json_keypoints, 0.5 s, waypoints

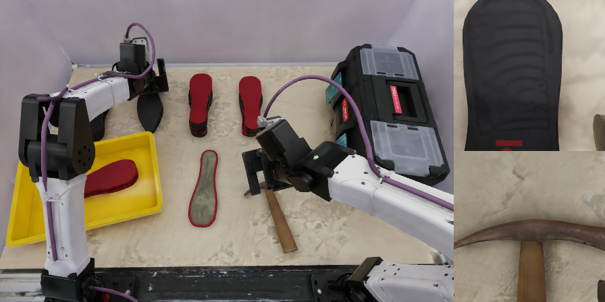R 251 -123 96, 47 13 -87, 26 -97 0, 90. L 613 252 50, 77 12 -63, 15 -99 0, 89. Camera 0 -7 694, 49 -1 -87, -1 -100 0
{"right": {"points": [194.0, -138.2, 200.6, 236.5, -69.9, 96.0, 264.7, -176.0, 95.8]}, "left": {"points": [520.5, 237.5, 125.4, 620.8, 197.8, 49.6, 604.3, 305.8, 49.9]}}

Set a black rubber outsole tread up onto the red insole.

{"right": {"points": [191.1, -142.6, 196.8, 232.4, -75.2, 91.0, 259.7, -182.2, 91.1]}, "left": {"points": [521.3, 237.8, 128.5, 622.0, 197.8, 52.9, 605.0, 306.9, 53.1]}}
